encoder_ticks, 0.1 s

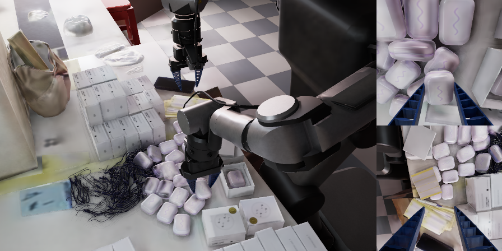R joints -76 -99 83 -124 81 -59 41, 283 -286 198, 0 17 -99, 100 0 0, 52. L joints -80 26 -89 -83 -105 -66 -81, 342 22 44, 2 -1 -100, -100 -5 -2, 46. Camera 583 626 871, -23 -71 -67, -95 31 0
1187,923,2993,640,2974,1376,2518,52,1139,2348,1031,1106,854,1294,1124,46

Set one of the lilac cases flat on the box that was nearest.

1187,923,2993,640,2974,1376,2518,53,1140,2348,1032,1106,854,1294,1125,40
